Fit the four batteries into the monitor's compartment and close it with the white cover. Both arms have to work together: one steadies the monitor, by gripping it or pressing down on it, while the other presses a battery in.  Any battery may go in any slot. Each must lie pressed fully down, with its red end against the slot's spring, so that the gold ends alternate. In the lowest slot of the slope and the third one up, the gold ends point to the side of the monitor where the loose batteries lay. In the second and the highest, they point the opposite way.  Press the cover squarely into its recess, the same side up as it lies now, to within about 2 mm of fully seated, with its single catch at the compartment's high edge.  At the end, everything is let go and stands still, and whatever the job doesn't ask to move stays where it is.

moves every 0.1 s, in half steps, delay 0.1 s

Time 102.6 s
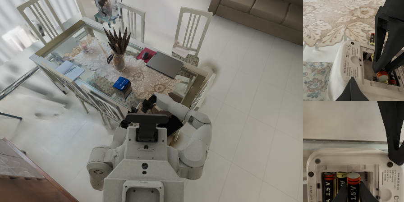C562 R489836409453587486419464547014e597767348 L478830408544535583588500452000e429806257

R505504510 L498518496
R505502507 L498518496
R503500505 L498520496
R505500504 L498520496
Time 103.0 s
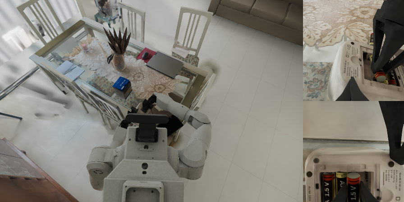C562 R489836409453587485419464547014e597768348 L478830408544535583588500452000e429806257

R505500504 L498518496
R505500504 L498520496
R505500504 L498520496
R502500504 L498518496
L498518496
L498518496
L498520496
L498520496
L498518496
L498520496
R503500500501500498514 L498518496
R502500501501500498505 L498518496
L498520496
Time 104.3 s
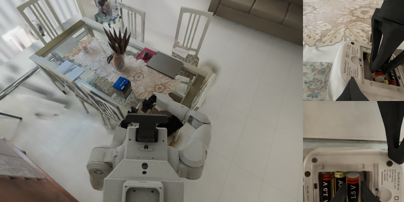C562 R489836410453587486419464547019e596768348 L478830408544535583588500452000e430806257

L498520496
L498520496
L498520496
L498520496
R499482492 L498520496
R503464484 L498518496
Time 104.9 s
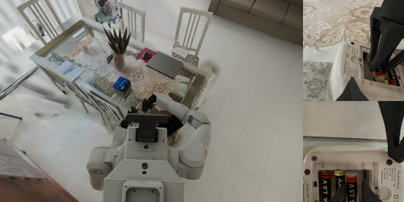C562 R489836410454587486419465547018e596767348 L478830408544535583588500452000e430806257

R502470489 L498520496
R501486498 L498520496
R502496504 L498518496
R499496502 L497518497
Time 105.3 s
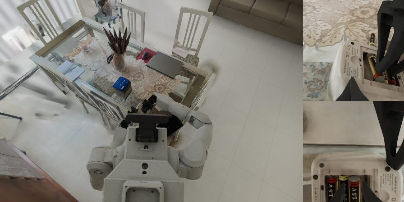C562 R490833407454587485419465546018e599767348 L478830408544535583588500452000e430806257

R499496502 L498520496
R500496503 L498520496
L498520496
L498520496
L498518496
L498518496
L498520496
L498520496
L498520496
R497512497500500500490 L498518496
R495522496500500500490 L498520496
R494524495500500500495 L498520496
R494520495 L498518496
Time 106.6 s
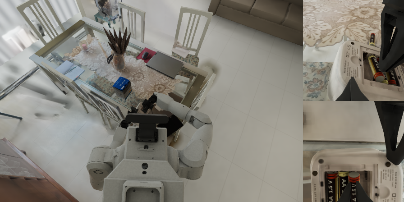C562 R491834409454588487419465547006e598767348 L478830408544535583588500452000e430806257

R489520491 L498518496
R489518491 L498520496
R489520491 L497518497
R489524488 L498520496
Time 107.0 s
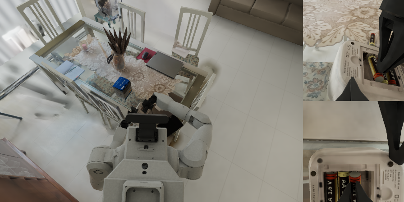C562 R490835408454587486419464547005e598767348 L478830408544535583588500452000e430806257

R489526488 L498520496
R491530486 L498518496
R491528486 L498518496
R491526486 L498518496
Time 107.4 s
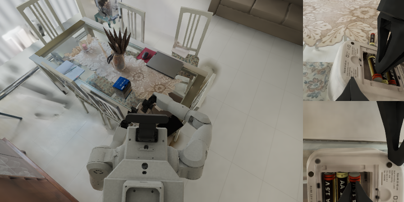C562 R489835409453587486419464546005e597767348 L478830408544535583588500452000e430806257

R492526488 L498520496
R493528486 L498520496
R493526486 L498518496
R492526488 L498518496
R493526486 L498520496
R493526486 L498520496
R493526486 L498518496
R493526486 L498518496
R493526486 L498520496
R493526486 L497518497
R493526486 L498520496
R492530485 L498520496
R490534484 L498518496
R492534485 L498520496
R492532485 L497518497
R492532485 L498520496
R492532485 L498518496
R492532485 L498520496
R493532483 L498518496
R492532485 L498518496
R492532485 L498520496
R493532483 L498520496
R492532485 L498518496
R492532485 L498518496
R493532483 L498518496
R493532483 L498520496
R493534483 L498520496
R492538482 L498520496
R492538482 L498518496
R492536482 L498518496
R493538483 L497518497
R493536483 L498520496
R492536482 L498520496
R492536482 L498518496
R493536483 L498518496
R493536483 L498520496
R493536483 L498520496
R493536483 L498518496
R493536483 L498518496
R493534481 L498520496
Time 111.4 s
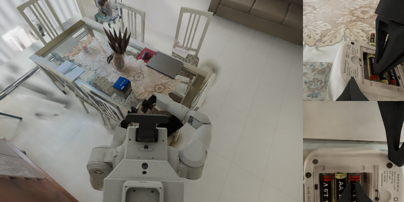C562 R489836409453587487419463546005e597768348 L478830408544535583588500452000e430806257

R500500500500500500500 L498520496
R500500500 L498518496
R500504497 L498518496
R495508493 L498520496
R500492500 L498520496
R503482503498500499500 L498518496
R520474523497502495500 L498518496
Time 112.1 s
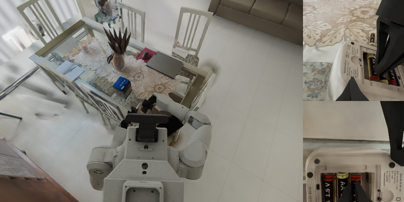C562 R489836408453587486419464546005e597767348 L478830408544535583588500452000e430806257

R538476541494506492500 L498520496
R544478565495508490500 L498520496
R545486573495508490500 L497518497
R534494556494506492500 L498518496
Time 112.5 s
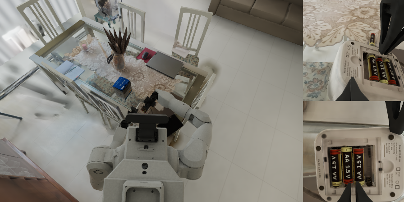C562 R499833418459590484419472552005e596764351 L478830408544535583588500452000e430806257

R526496549492506493500 L498520496
R528494553491506492500 L498520496
R531498556492508491500 L498518496
R535494560494508492500e466492521 L498518496
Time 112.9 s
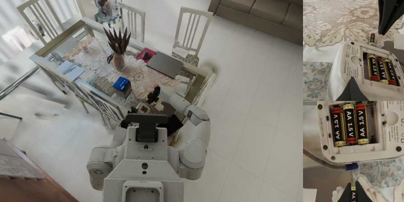C562 R506834428464591481421481558005e592762355 L478830408544535583588500452000e430806257

R532492557494506492500 L498520496
R526498546492506493500 L498520496
R515498532495504496500 L498518496
R509506523495502496500 L498518496
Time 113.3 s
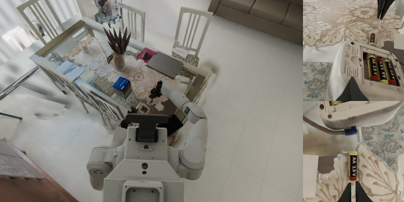C562 R512832437466592479423486562005e587760358 L478830408544535583588500452000e430806257

R510512519497502495500 L498520496
R506512518497502495500 L498520496
R504508511 L498518496
R497510503 L498520496
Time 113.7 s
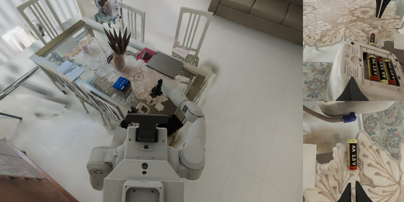C562 R514834441469592477424490564005e583759360 L478830408544535583588500452000e430806257

R494512498 L498520496
R494516495 L498518496
R494516495 L498520496
R494514495 L498520496
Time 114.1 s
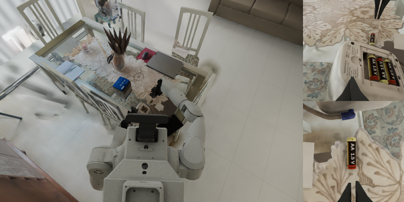C562 R514835442469592478424490564005e581759361 L478830408544535583588500452000e430806257

R495512493498500499500 L498520496
R495512493 L498520496
R495508496 L497518497
R495504496 L498518496
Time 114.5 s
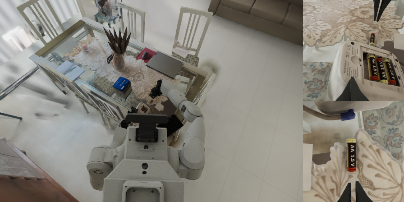C562 R513837441469592477424490564005e581760361 L478830408544535583588500452000e430806257

R498504496 L498520496
R498504496 L498520496
R500504497 L498520496
L498520496
L498520496
L498520496
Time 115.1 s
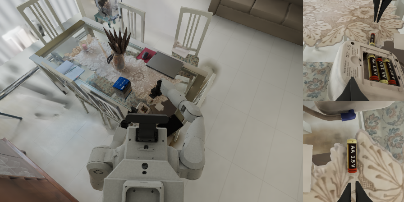C562 R513837441469592477424490564005e580760361 L478830408544535583588500452000e430806257

L498518496
L498518496
L498520496
L498520496
L498520496
R494514492500500500524 L498518496
R486528485500500500524 L498518496
R488528484499500502514 L498520496
R488526484 L497520495
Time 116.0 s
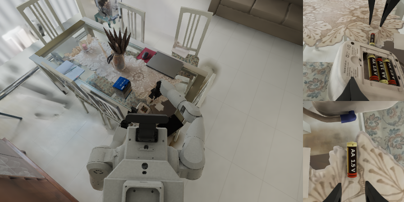C562 R511841439469592477423490563028e580761360 L478830408544535583588500452000e430806257

R489522491 L498518496
R492520493 L498518496
R492516493 L498520496
R492514493 L498520496
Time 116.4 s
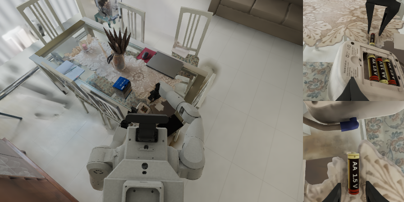C562 R510844437469592477423490564028e578763359 L478830408544535583588500452000e430806257

R497512495 L498518496
R495510496 L498520496
R494510498 L498520496
R493512496 L498520496
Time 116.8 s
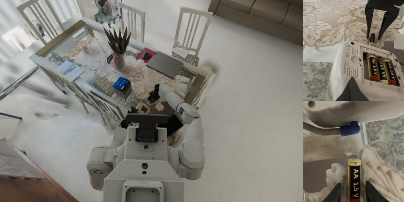C562 R509846436469592477423490564028e578764359 L478830408544535583588500452000e430806257

R495510496 L498518496
R498506499 L498518496
L498520496
L498520496
L498518496
L498518496
L498520496
L498520496
L498520496
L498520496
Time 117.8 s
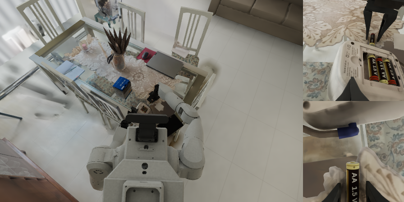C562 R508847436469592477423491564028e577764359 L478830408544535583588500452000e430806257

L498518496
L498520496
L498520496
L498518496
R500502497500500500495 L498518496
R501502498500500500495 L498520496
R500502500500500500490 L498520496
R497502500502500501490 L498520496
R497502500502500501490 L498520496
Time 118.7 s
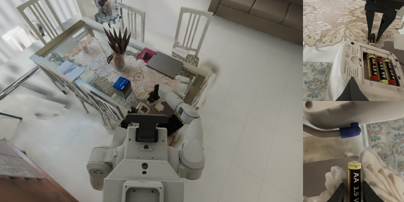C562 R509847436470592476423491564018e577764359 L478830408544535583588500452000e430806257

R497500500502500501493 L498520496
R498502499500500500493 L498520496
R498502499500500500495 L498520496
R498500499500500500495 L498520496
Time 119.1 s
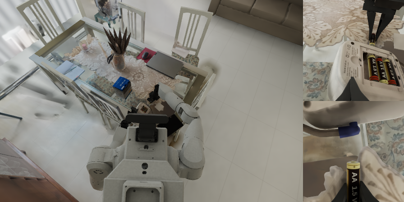C562 R509847436469592477423491564014e577764359 L478830408544535583588500452000e430806257

R500486503502502501505 L498518496
R502472507 L498518496
R498450496503498500500 L498520496
R498432490506498500500 L498520496
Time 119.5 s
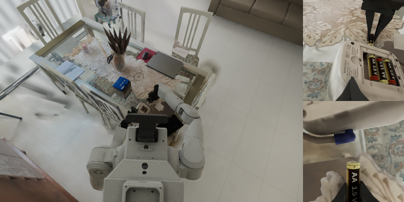C562 R506846434468592478423489563014e580764358 L478830408544535583588500452000e430806257

R487426470514494505500 L498520496
R476426458520492507500 L498518496
R472440447523490507500 L497520497
R476456445522490506500 L498520496
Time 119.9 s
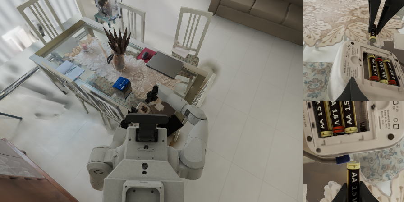C562 R500832427465593489421477557014e591763355 L478830408544535583588500452000e430806257

R481468449517492504500 L498518496
R484478457513494503500 L498518496
R484484467512494505500e518514479 L498520496
R487488475510496504500e513514482 L498520496
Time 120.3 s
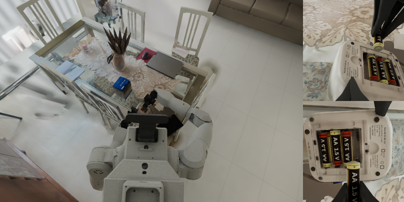C562 R495829419462592496420469550014e598764351 L478830408544535583588500452000e430806257

R491494479506498502500 L498518496
R492496491 L498518496
R493498499503500500500 L498520496
R493498502 L498520496
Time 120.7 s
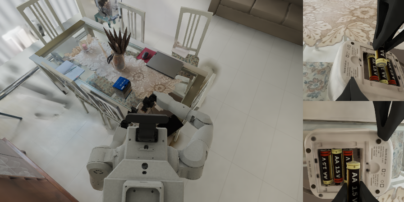C562 R492830414459591500420464548014e599766348 L478830408544535583588500452000e430806257

R496496502503498500500 L498520496
R496500505 L498518496
R499504504 L498520496
R499502504 L498520496
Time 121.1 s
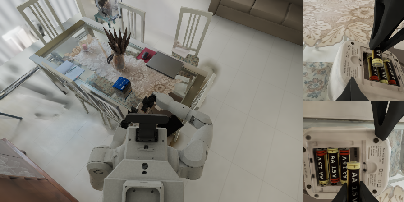C562 R491830415459591501420463547014e599767348 L478830408544535583588500452000e430806257

R502502504 L498520496
R500498506 L498520496
R502496504 L498518496
R502494504 L498518496
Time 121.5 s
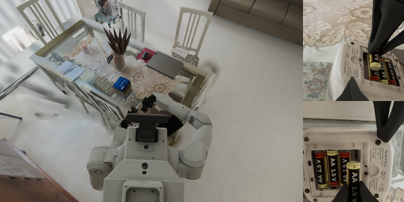C562 R491832415459591501420463547014e598767348 L478830408544535583588500452000e430806257

R503494505 L498520496
R503494505 L498520496
R503492505 L498520496
R503494503 L498520496
R502496501 L498518496
L498520496
L498520496
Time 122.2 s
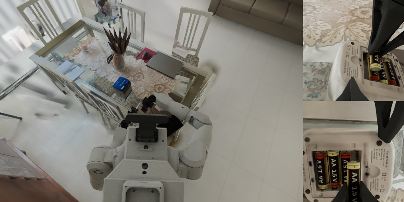C562 R491832415459591500419464547014e597767348 L478830408544535583588500452000e430806257

L498520496
L498520496
L498518496
L498518496
R496504502 L498520496
R492510503500500497500 L498520496
R487510502 L498520496
R486510498 L498518496
R489508498 L498518496
R492506493 L498520496
